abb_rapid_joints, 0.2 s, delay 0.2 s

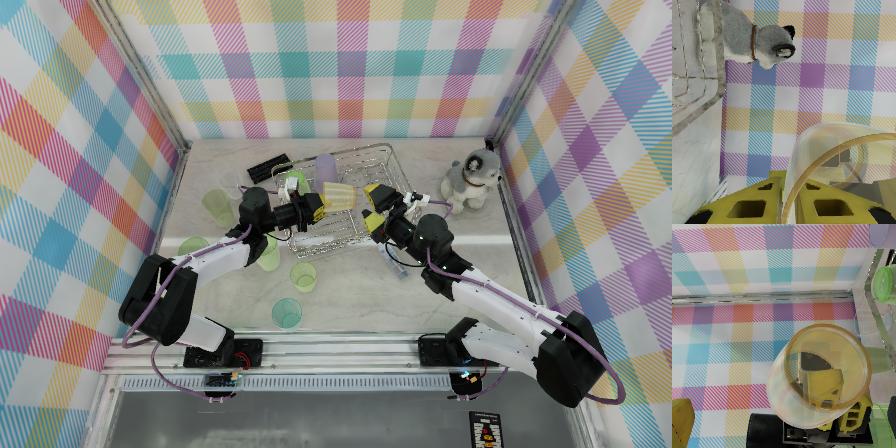R joints 38 59 32 26 -5 91, 287 -67 288, 74 67 -2, -2 -1 -100, 91. L joints -25 84 40 39 44 -88, 318 30 238, 36 -93 -8, 7 -6 100, 5. Camera -161 -1 960, 50 1 -86, 0 -100 -1
T_ROB_R: MoveAbsJ [38.4,58.8,32.0,26.2,-4.8,90.9], vmax, fine, tool0;
T_ROB_R: g_MoveTo 91.0;
T_ROB_L: MoveAbsJ [-25.4,83.9,39.5,38.8,43.5,-88.3], vmax, fine, tool0;
T_ROB_L: g_MoveTo 5.0;

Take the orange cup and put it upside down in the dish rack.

T_ROB_R: g_MoveTo 92.0;
T_ROB_L: MoveAbsJ [-25.7,83.0,39.9,42.6,44.3,-89.9], vmax, fine, tool0;
T_ROB_L: g_MoveTo 0.0;
